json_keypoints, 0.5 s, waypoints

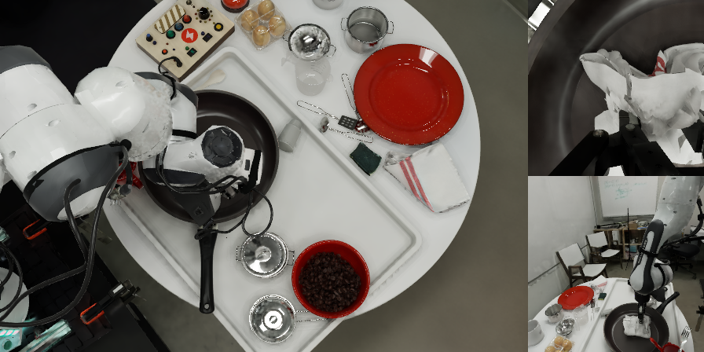R 485 -27 61, -1 18 -98, -1 98 18, 34. Camera 305 -415 1409, 19 23 -96, 77 -64 0
{"arm": {"points": [486.0, -48.8, 179.4, 485.3, -53.2, 56.5, 484.7, -0.5, 66.3]}}

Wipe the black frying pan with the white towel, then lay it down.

{"arm": {"points": [487.9, 39.4, 173.0, 487.1, 50.5, 53.1, 486.7, 70.2, 56.6]}}
